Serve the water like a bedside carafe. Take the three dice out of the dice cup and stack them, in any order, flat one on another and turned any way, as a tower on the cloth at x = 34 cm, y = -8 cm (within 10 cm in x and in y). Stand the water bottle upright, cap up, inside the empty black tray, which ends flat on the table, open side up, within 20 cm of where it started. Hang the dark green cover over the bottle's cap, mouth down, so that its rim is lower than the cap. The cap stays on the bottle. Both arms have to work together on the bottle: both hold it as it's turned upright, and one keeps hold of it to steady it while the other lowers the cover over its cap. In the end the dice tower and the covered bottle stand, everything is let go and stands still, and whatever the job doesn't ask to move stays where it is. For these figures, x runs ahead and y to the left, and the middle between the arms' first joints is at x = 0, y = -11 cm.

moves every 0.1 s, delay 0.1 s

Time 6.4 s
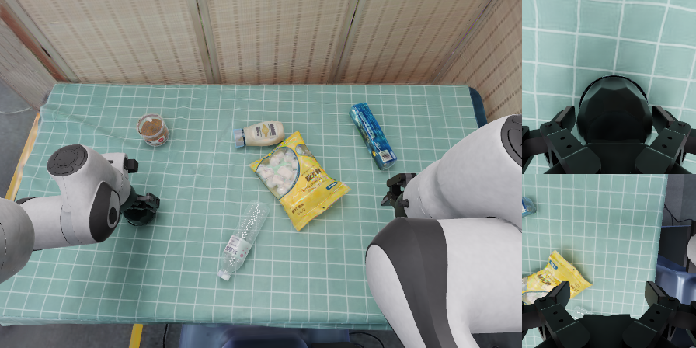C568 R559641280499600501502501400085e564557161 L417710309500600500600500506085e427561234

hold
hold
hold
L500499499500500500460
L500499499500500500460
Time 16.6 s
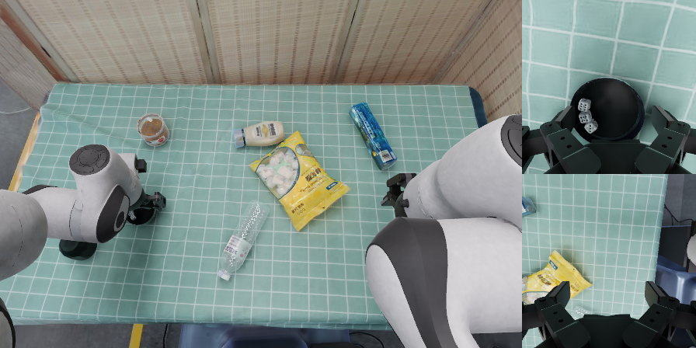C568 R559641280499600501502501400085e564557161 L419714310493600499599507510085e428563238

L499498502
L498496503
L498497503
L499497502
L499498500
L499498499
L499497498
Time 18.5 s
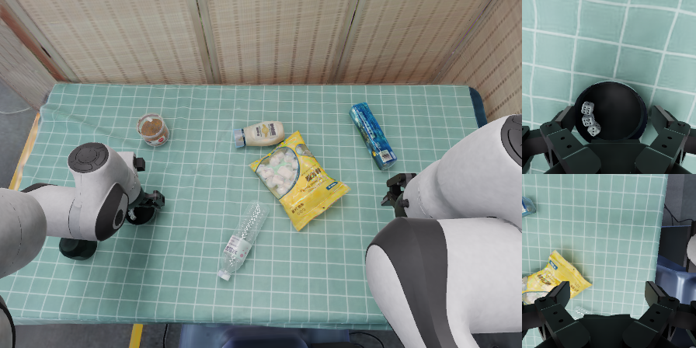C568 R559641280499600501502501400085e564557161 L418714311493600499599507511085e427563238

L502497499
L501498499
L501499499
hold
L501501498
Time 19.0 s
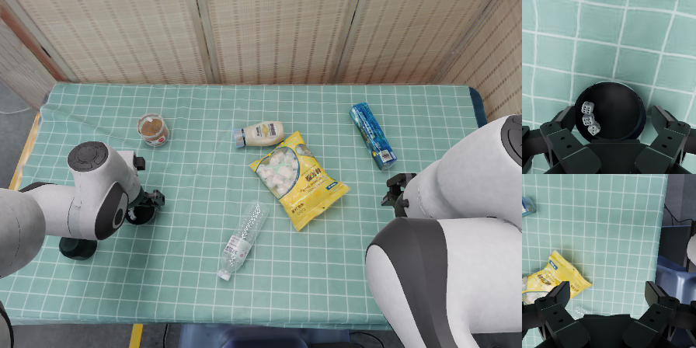C568 R559641280499600501502501400085e564557161 L418713311493600499599507510085e428563237

L501501498
L501501498500500500463
L501501498500500500463
L501500499501500500463
L502501499500500500478
L501502499500500500493
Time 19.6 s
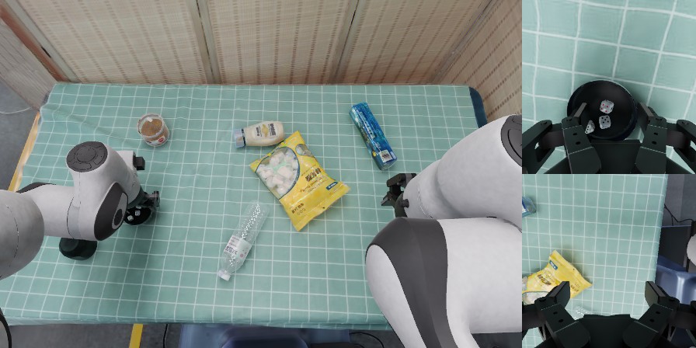C568 R559641280499600501502501400085e564557161 L418712311493600499599507510051e428562237

hold
L500494501
L500488502
L500481502
L500476501
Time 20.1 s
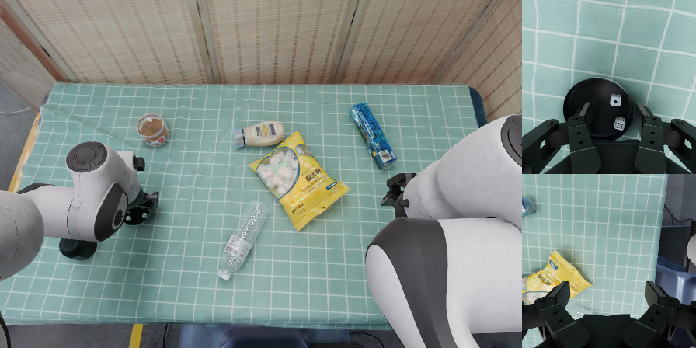C568 R559641280499600501502501400085e564557161 L418711310493600499599507510047e428562236

L496481503500500499500
L491487505500500497500
L491494504
L490499505
L491501507500500498500
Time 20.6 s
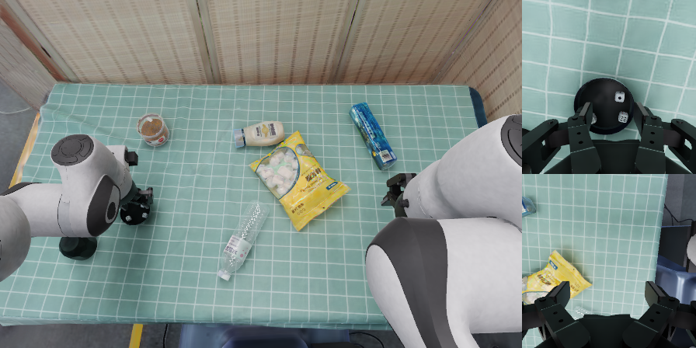C568 R559641280499600501502501400085e564557161 L417706311495600499599505510047e428560232

L493501509500500497500
L495501509
L495504509
L496508509500500498500
L497510509500500497500
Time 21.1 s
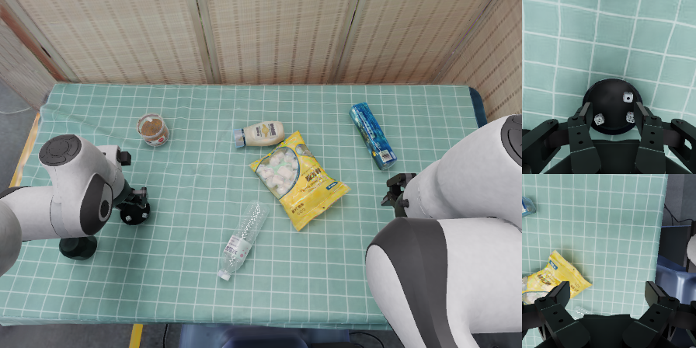C568 R559641280499600501502501400085e564557161 L414705311497600500599503510047e426560232

L498510510
L498511510
L499511510
L500510510
L500510511
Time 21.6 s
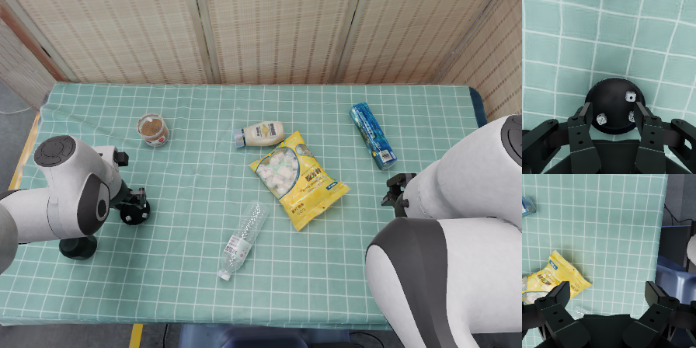C568 R559641280499600501502501400085e564557161 L413706311499600500600501510047e426560232

L500509511
L500509510
L500507507
L500505504
L500501502
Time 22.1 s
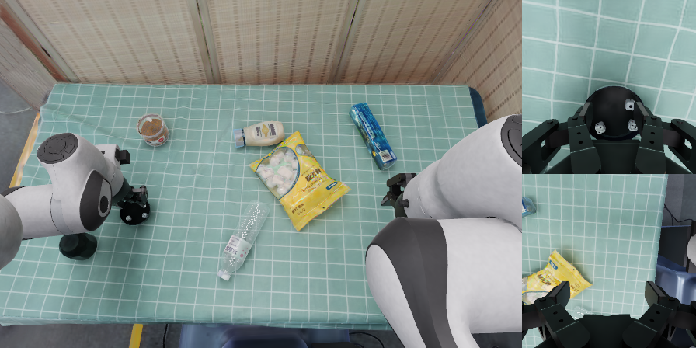C568 R559641280499600501502501400085e564557161 L413708313500600499600500510047e425562235

hold
L500497500
L500497499
L500497498
L500497498
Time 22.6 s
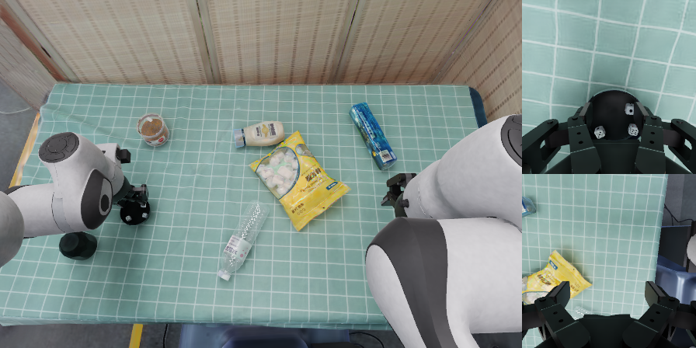C568 R559641280499600501502501400085e564557161 L413709314500600500600500510047e424562236

L500497497
L500497497
L500497497
L500497497
L499497495500508500485
L498497493500516500485
L497497490500521500485
L496498489500524500500
L496498489501525501500
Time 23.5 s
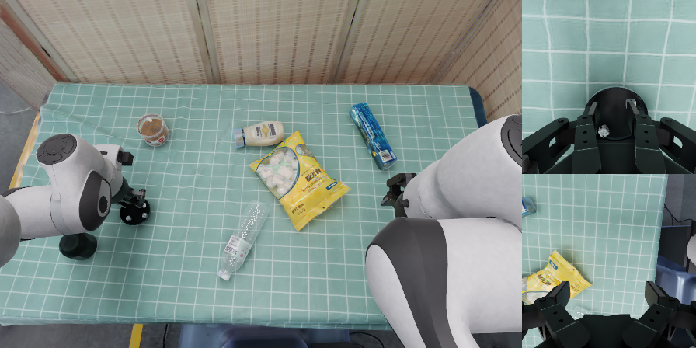C568 R559641280499600501502501400085e564557161 L413708313501600500600499494032e423562235

L496498489501526501500
L496498489500526502500
L496498489500527502500
L495498490500527502500
L495498490500527502500
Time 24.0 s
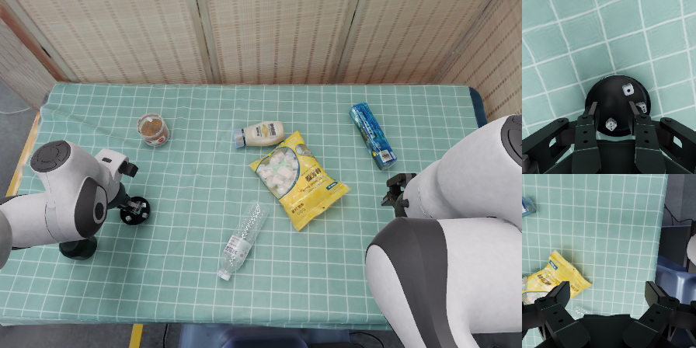C568 R559641280499600501502501400085e564557161 L412708310502600500593498463032e422561233

L494498489500527503500
L494498489501528503500
L495498492501520503500
L496498494500512503500
L497498496500506503500
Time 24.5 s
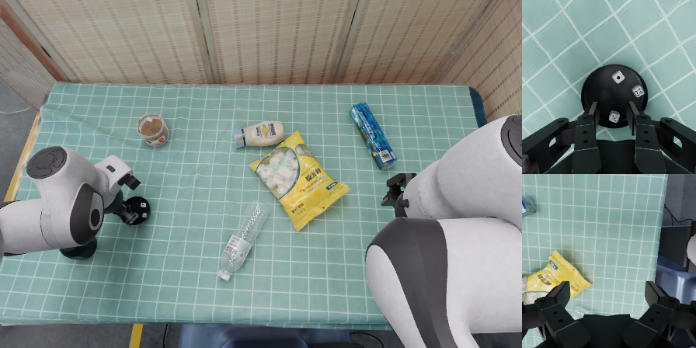C568 R559641280499600501502501400085e564557161 L412708307502600500577498437032e420560231

L497498497500504503500
L497498498500503502500
L497498497500502502500
L497498498
L498499498
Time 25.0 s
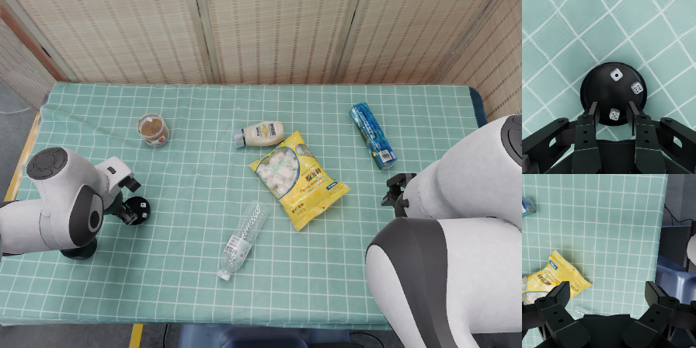C568 R559641280499600501502501400085e564557161 L411708307501600500575499434032e420560230

hold
hold
hold
hold
hold
L501500501500497500490
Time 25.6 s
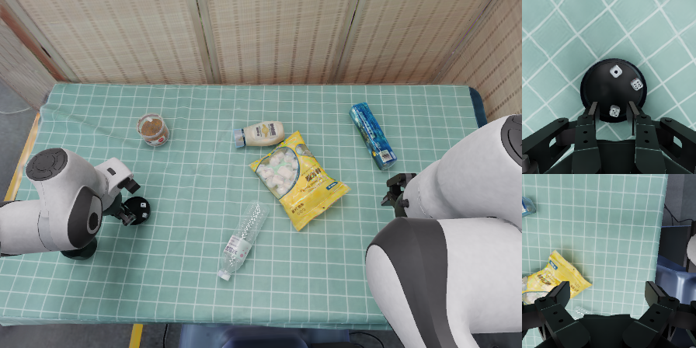C568 R559641280499600501502501400085e564557161 L411708306500600500574500433032e420560230

L501500500500496500490
L501503500500497500490
L501505500
L501507500
L501509500
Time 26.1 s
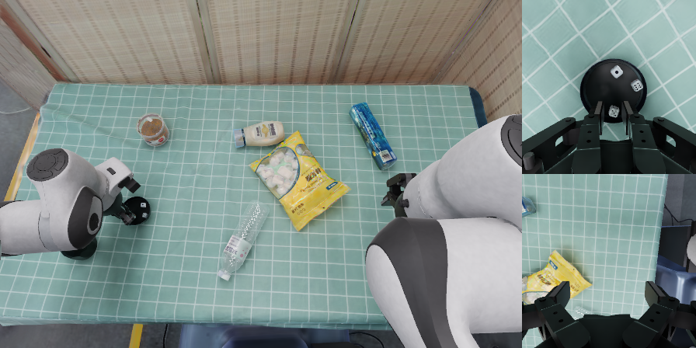C568 R559641280499600501502501400085e564557161 L411708306500600500576500435022e421560230

L501510500
L500511501
L500511501
L500510502
L499510503
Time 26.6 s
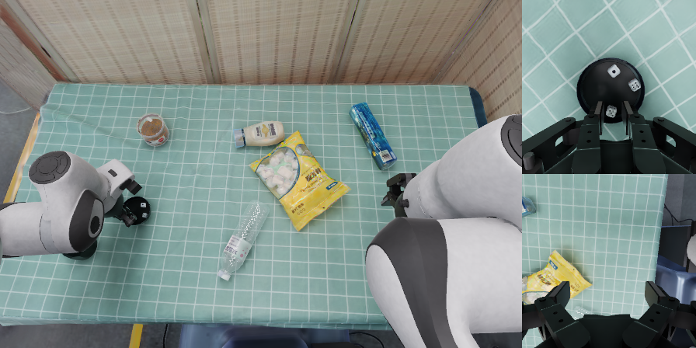C568 R559641280499600501502501400085e564557161 L411709305500600501576500435022e420560230

L499510503
L499509503
L499509503
L500509503
L501508504
L501506504
L501502505
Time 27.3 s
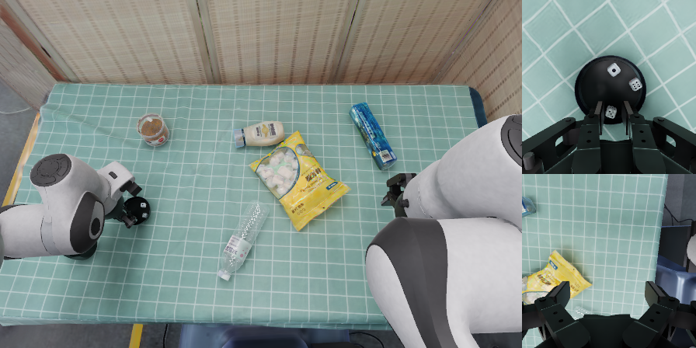C568 R559641280499600501502501400085e564557161 L411711305500600500577500436022e420561231

L500500504
L499498503
L499498501
L499498499
L500499498
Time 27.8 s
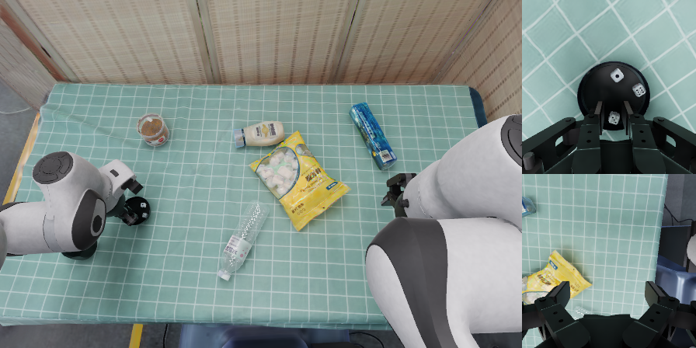C568 R559641280499600501502501400085e564557161 L411711306501600501576500436022e419562232

L500499498
L500499498
L500499498
L500499498
L500499498
L500499498
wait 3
L500498499500500501478
L500498499500500501478
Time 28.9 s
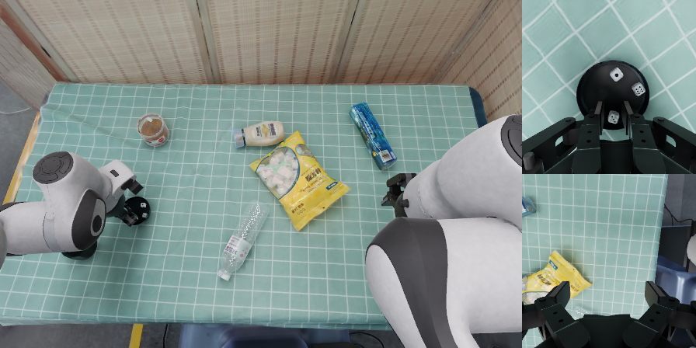C568 R559641280499600501502501400085e564557161 L411711306501600500576500436021e419562232

L500498499500499500479
L500498499500499500490
L499498499500499500490
L499498499500500500490
L499494499
L500490500
L501482500
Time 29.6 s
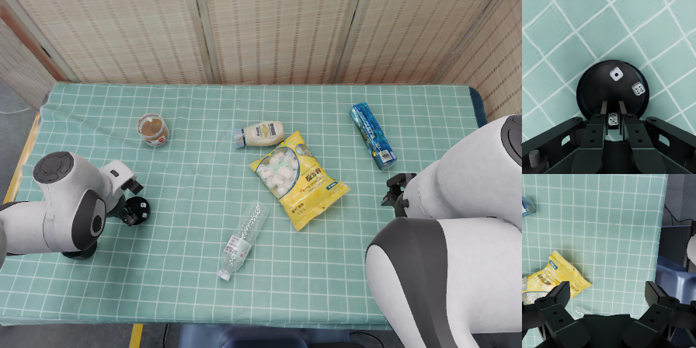C568 R559641280499600501502501400085e564557161 L411711306500600500577500436011e420561232

L503476499
L515472497500504499490
L527470495500508499490
L540477491501516498490
L546486488501522498490
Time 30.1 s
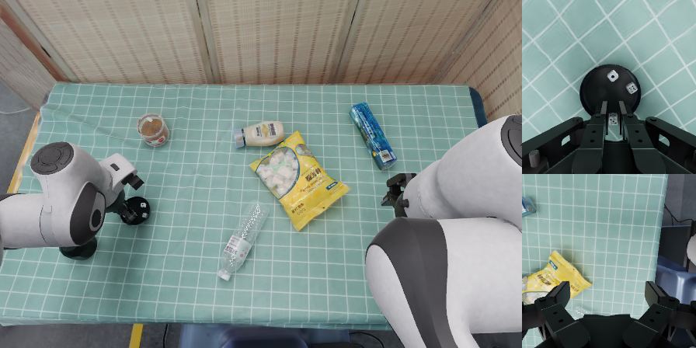C568 R559641280499600501502501400085e564557161 L414704307498600499574501433011e423558228

L549493486500525498490
L549498486500526497490
L549499488500527497490
L548499489500527497490
L548498491501527498490
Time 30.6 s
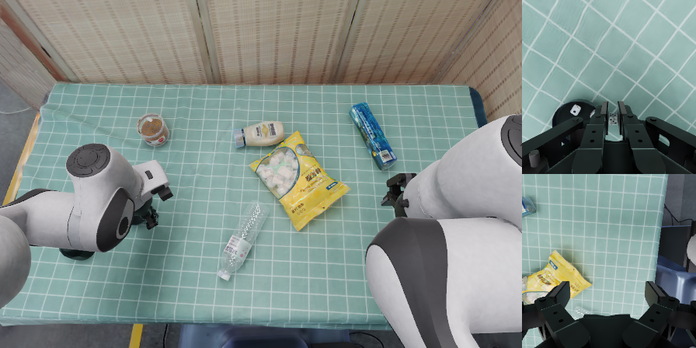C568 R559641280499600501502501400085e564557161 L432702304498600499551500414011e429556225

L548497491501527498490
L548497491501527498490
L547497491501528498490
L546497491501528499490
L546497491501528499490
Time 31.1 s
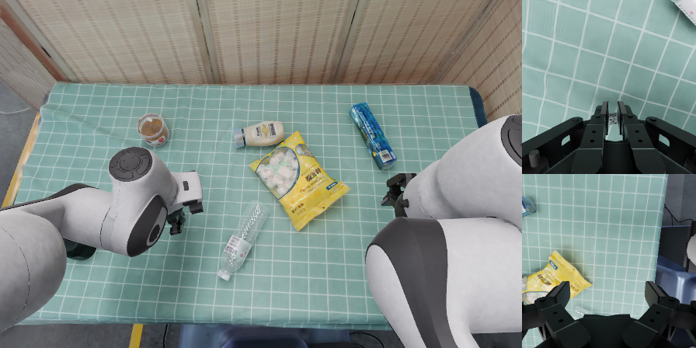C568 R559641280499600501502501400085e564557161 L451702301499600499521499402011e433555225

L545499491501528499490
L543500492501528499490
L530501494501521499490
L523509496501515499490
L517516498500510499490
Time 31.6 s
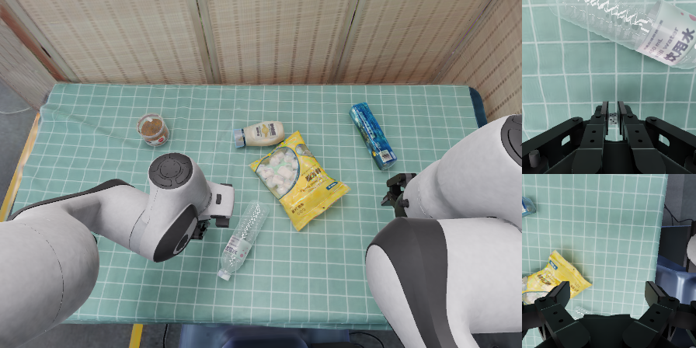C568 R559641280499600501502501400085e564557161 L466701299499600500492500400011e437555225

L516521499500507498490
L516523500500504497490
L515524502500502496490
L512523503500501496490
L510521505500500496490
